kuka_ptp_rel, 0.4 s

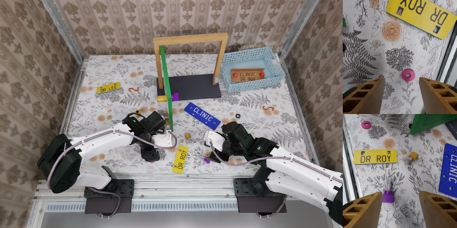R joints 47 47 24 -27 -9 -23, 146 -112 95, 31 57 -76, 93 -34 13, 53. L joints -49 75 43 -47 6 32, 145 121 64, 3 -20 -98, -99 -17 0, 51. Camera -181 22 950, 49 3 -87, 0 -100 -3

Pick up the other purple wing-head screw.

R: PTP_REL {A1 0.20, A2 -1.34, A3 -0.93, A4 -1.95, A5 -0.26, A6 2.03}
R: GRIP(53.7)
L: PTP_REL {A1 -1.98, A2 1.67, A3 1.94, A4 -2.66, A5 -2.19, A6 1.22}
L: GRIP(52.0)
